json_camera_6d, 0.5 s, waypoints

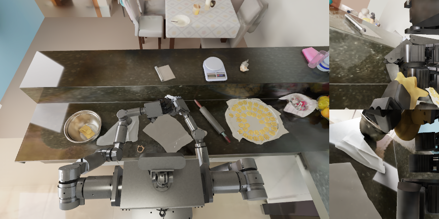R 4 -11 1200, -90 31 32, 8 81 -58, 27, tips -59 -71 132, -67 -110 133, -37 -114 121, -6 -90 63. L -2 -27 1185, 22 -23 95, 79 -53 -31, 7, tips -57 96 113, -55 108 108, -28 125 115, -11 105 33. Camera 1257, 2 -51 -86
{"right": {"position": [0.004, -0.011, 1.200], "rotation": [0.437, 0.490, 0.754, 0.083, 0.813, -0.576], "gripper": 0.027, "thumb": [-0.059, -0.071, 0.132], "index": [-0.067, -0.110, 0.133], "middle": [-0.037, -0.114, 0.121], "ring": [-0.006, -0.090, 0.063]}, "left": {"position": [-0.002, -0.027, 1.185], "rotation": [-0.569, -0.820, -0.066, 0.793, -0.527, -0.306], "gripper": 0.007, "thumb": [-0.057, 0.096, 0.113], "index": [-0.055, 0.108, 0.108], "middle": [-0.028, 0.125, 0.115], "ring": [-0.011, 0.105, 0.033]}}

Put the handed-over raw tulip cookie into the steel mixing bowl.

{"right": {"position": [0.004, -0.012, 1.199], "rotation": [0.441, 0.486, 0.754, 0.085, 0.814, -0.574], "gripper": 0.043, "thumb": [-0.059, -0.068, 0.135], "index": [-0.067, -0.111, 0.133], "middle": [-0.042, -0.125, 0.130], "ring": [-0.006, -0.090, 0.064]}, "left": {"position": [-0.002, -0.028, 1.184], "rotation": [-0.576, -0.815, -0.065, 0.788, -0.533, -0.309], "gripper": 0.003, "thumb": [-0.057, 0.096, 0.113], "index": [-0.055, 0.108, 0.108], "middle": [-0.028, 0.123, 0.114], "ring": [-0.011, 0.105, 0.032]}}
